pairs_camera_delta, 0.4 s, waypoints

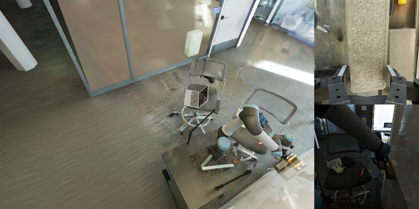R 1203 513 1581, 11 78 61, 42 52 -74, 47. Camera 1730, 0 -63 -78

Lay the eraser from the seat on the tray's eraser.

position x=-18 y=+42 z=-68 rotation rx=-1.1 ry=-1.7 rz=-2.7 grip=-40
